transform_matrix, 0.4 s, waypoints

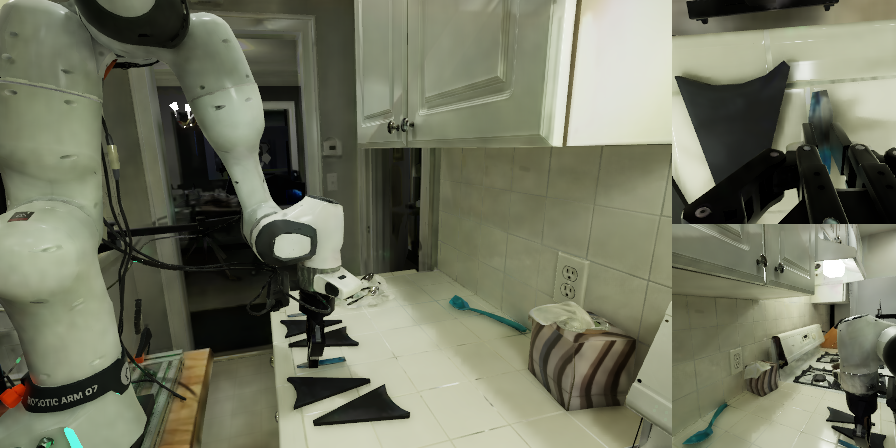R 365 96 25, -12 1 -99, 8 100 0, 17. Camera 282 -526 462, 22 95 -23, 97 -24 -4
matrix: -0.990 0.084 -0.117 0.365 0.084 0.996 0.007 0.096 0.117 -0.003 -0.993 0.025; gripper: 0.017

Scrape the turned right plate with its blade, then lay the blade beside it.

matrix: -0.989 0.107 -0.101 0.363 0.107 0.994 0.009 0.098 0.101 -0.002 -0.995 0.020; gripper: 0.030
